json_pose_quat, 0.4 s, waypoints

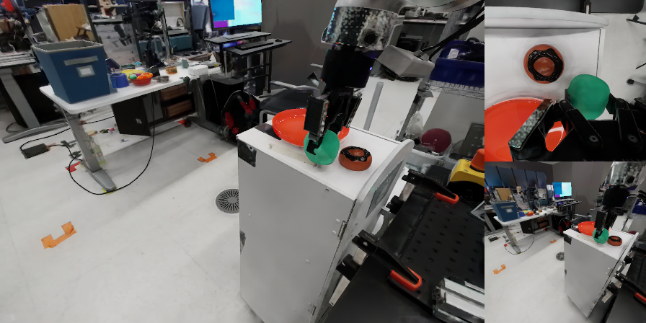R 482 109 43, 0 21 -98, -2 98 21, 54. Camera 291 470 277, 62 -53 -57, -66 -75 -1
{"arm": {"position": [0.482, 0.109, 0.043], "rotation": [0.000, -0.012, 0.995, 0.103], "gripper": 0.054}}

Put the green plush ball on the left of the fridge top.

{"arm": {"position": [0.489, 0.116, 0.030], "rotation": [0.001, -0.005, 0.994, 0.105], "gripper": 0.013}}
